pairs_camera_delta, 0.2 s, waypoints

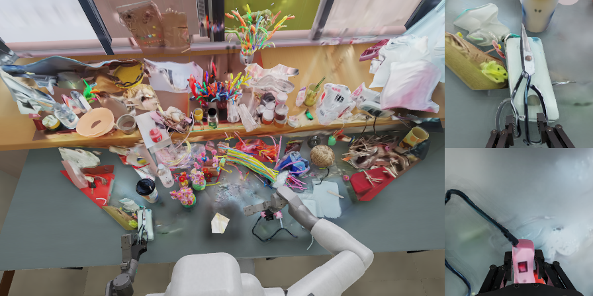R 214 330 1274, -12 46 88, -23 -88 43, 28. L -387 433 1185, -7 -35 94, 99 -12 3, 29. Camera 1323, 0 -46 -89

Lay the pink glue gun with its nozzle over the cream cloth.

R: position x=-16 y=-13 z=-31 rotation rx=+5.1 ry=-8.4 rz=-1.8 grip=-28 | L: position x=+14 y=-12 z=-22 rotation rx=+2.7 ry=+3.4 rz=+2.9 grip=-1
